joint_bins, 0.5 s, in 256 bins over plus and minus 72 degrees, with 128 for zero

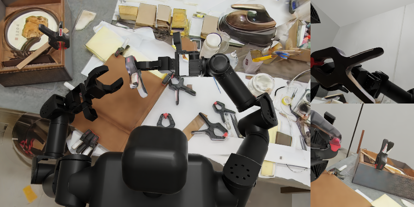R joints -61 -32 52 -85 -132 55 -7, 471 86 257, 4 97 -23, 35 -23 -91, 22. L joints -5 32 1 -92 -21 -63 -9, 429 153 285, 43 -80 42, -4 -48 -87, 94. Camera -37 5 1167, 36 0 -93, 4 -100 1

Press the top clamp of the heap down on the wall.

128 128 128 128 128 128 128 0 136 126 131 122 149 152 126 254
